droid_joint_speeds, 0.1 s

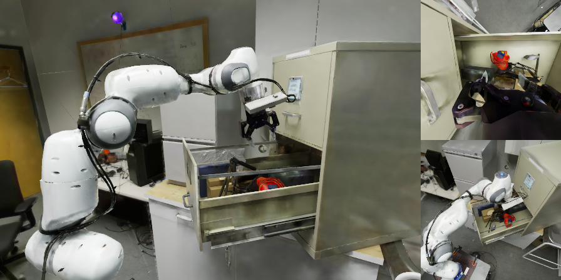R joints 13 9 -39 -79 0 100 -70, 589 -271 441, 19 -17 -97, -68 69 -26, 80. Camera -192 -533 662, 82 52 -25, 53 -85 -3

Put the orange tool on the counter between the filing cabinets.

[0.04, 0.05, 0.00, -0.47, -0.06, 0.43, 0.11, 0.00]
